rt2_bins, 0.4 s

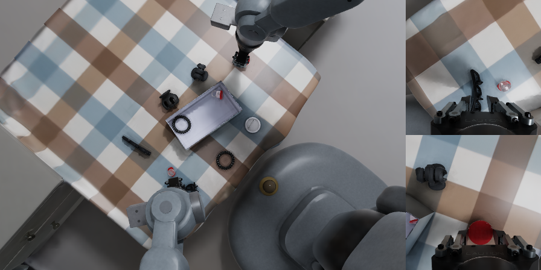R 469 -215 32, 0 0 -100, 34 -94 0, 42. L 360 172 41, 4 -2 -100, 81 -58 5, 29. Camera 373 57 952, 4 -4 -100, -76 -65 0

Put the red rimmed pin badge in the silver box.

0 120 177 169 128 128 95 255 128 128 128 128 128 128 183
